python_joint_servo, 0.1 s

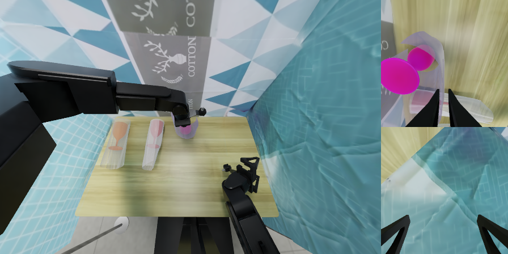R joints 31 1 16 -110 100 31 70, 297 -269 164, 50 -84 -20, 63 21 74, 99. L joints 70 -26 -103 94 64 -8 -66, 501 57 206, 5 -6 -100, -99 -11 -4, 13. Torso joints 0. Base. Camera 220 25 667, 50 0 -87, 0 -100 0
right.servo_j([0.547, 0.010, 0.277, -1.919, 1.743, 0.548, 1.221])
right.gripper.move(0.099)
left.servo_j([1.229, -0.449, -1.806, 1.647, 1.121, -0.143, -1.148])
left.gripper.move(0.013)
torso.move(0.000)
base.move(0.000, 0.000, 0.000)

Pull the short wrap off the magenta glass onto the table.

right.gripper.move(0.100)
left.servo_j([1.225, -0.447, -1.807, 1.644, 1.121, -0.148, -1.145])
left.gripper.move(0.005)
